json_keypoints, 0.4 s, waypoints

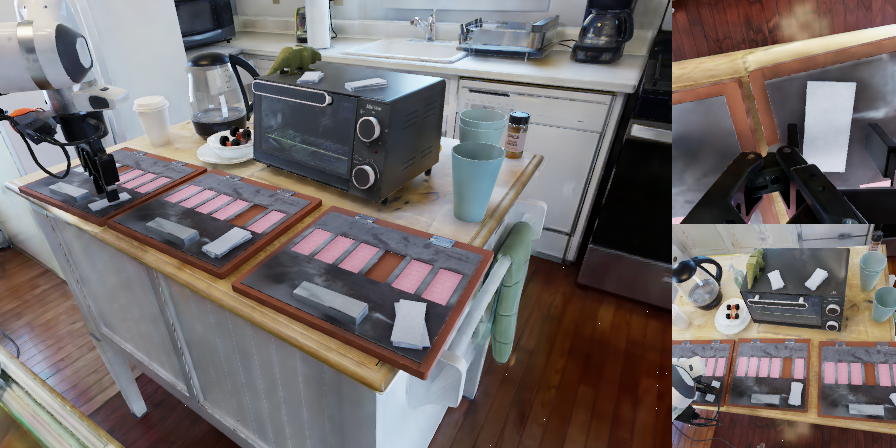R 384 236 36, -2 -2 -100, 21 98 -2, 53. Camera 1 -567 410, 71 47 -52, 54 -84 -3
{"arm": {"points": [386.6, 238.3, 156.2, 376.5, 200.7, 37.0, 391.6, 272.3, 35.6]}}

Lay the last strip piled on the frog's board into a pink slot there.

{"arm": {"points": [386.6, 233.4, 149.2, 379.7, 197.7, 29.2, 394.1, 269.0, 29.2]}}
